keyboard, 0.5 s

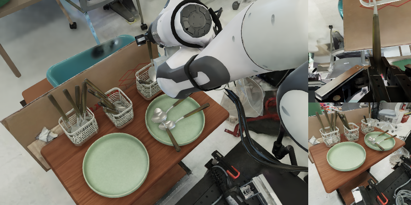R -18 596 651, -31 71 63, -90 1 -44, 15. Camera 822, 0 84 55, 100 0 0

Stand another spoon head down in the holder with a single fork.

> d1 f15 s1 x15
